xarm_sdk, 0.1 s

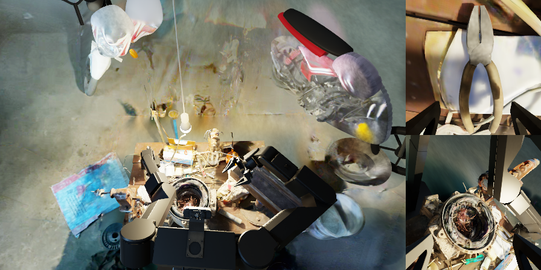R 324 -132 425, -48 74 -47, 54 67 51, 82. L 514 337 59, -5 1 -100, 27 -96 -2, 71. Camera -107 -27 1446, 54 3 -84, 7 -100 1
right.set_servo_cartesian([324.4, -131.8, 424.7, 132.6, -46.1, 179.5])
right.set_gripper_position(700)
left.set_servo_cartesian([513.9, 336.9, 58.7, -178.6, 2.3, 15.6])
left.set_gripper_position(605)

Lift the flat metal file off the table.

right.set_servo_cartesian([324.4, -131.8, 424.6, 132.6, -46.1, 179.5])
right.set_gripper_position(711)
left.set_servo_cartesian([517.4, 337.2, 94.8, -177.2, -3.1, 17.7])
left.set_gripper_position(537)
